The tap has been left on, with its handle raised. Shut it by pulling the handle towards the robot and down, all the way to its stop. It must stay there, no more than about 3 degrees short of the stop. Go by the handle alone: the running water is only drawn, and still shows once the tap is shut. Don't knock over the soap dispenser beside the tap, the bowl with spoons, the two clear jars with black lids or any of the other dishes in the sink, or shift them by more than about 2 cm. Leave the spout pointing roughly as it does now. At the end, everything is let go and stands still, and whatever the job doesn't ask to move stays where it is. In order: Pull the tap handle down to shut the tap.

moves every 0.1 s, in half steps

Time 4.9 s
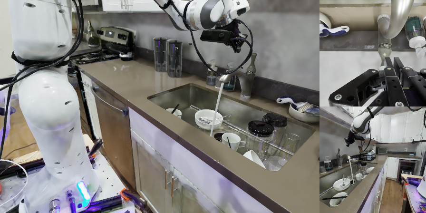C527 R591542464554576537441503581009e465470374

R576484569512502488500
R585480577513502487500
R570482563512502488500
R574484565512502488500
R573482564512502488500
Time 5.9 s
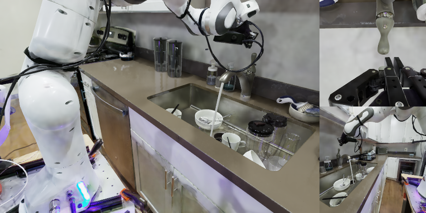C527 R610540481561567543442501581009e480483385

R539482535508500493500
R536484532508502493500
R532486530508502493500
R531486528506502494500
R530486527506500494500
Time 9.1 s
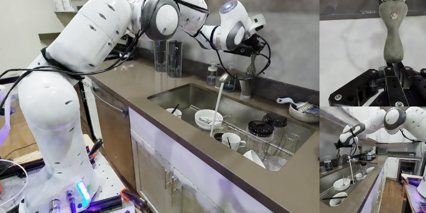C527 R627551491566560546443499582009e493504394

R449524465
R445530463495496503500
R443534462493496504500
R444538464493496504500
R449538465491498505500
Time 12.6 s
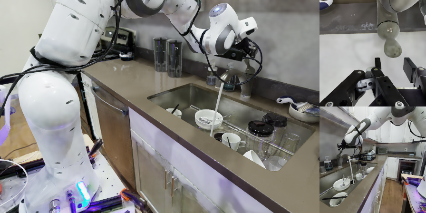C527 R613552482565561546442500582045e484488388

R425404449497500502540
R429420451497500502538
R438438455497500502529
R461462470498500501520
R483478482498500501510
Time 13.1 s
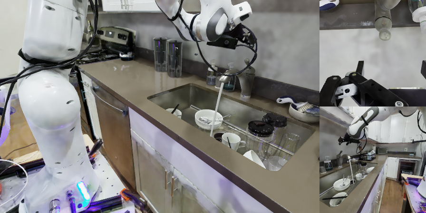C527 R601540474564562546442499582087e473476380

R500488496
R509490504
R516488507
R517484509
R517484509
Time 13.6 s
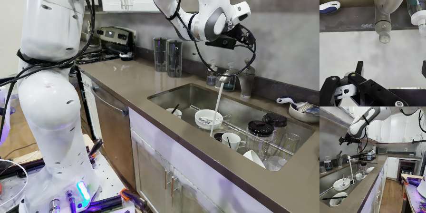C527 R600540473563562546442500581088e472475379

R517486509
R516490507
R513496506
R510502506
R508506505
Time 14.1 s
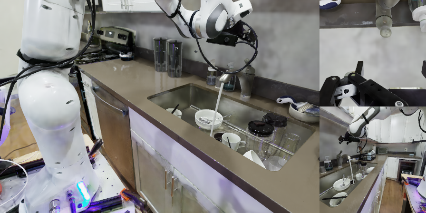C527 R601538474564562545442500581088e472475379

R506508506
R503506505
hold
hold
hold
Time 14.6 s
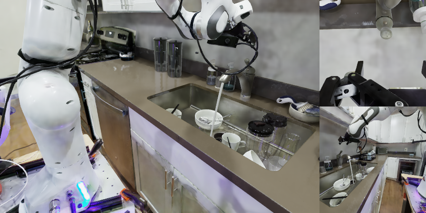C527 R602539474564562545442500581088e473476380

hold
hold
hold
hold
hold
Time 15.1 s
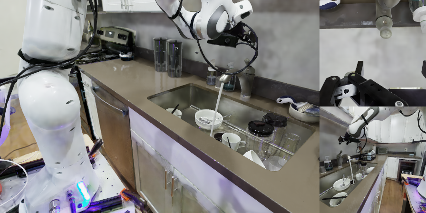C527 R602539475564562545442500581088e473476380

hold
hold
hold
hold
hold
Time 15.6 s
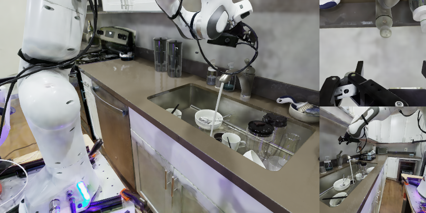C527 R602538475564562546442500581088e473476380

done
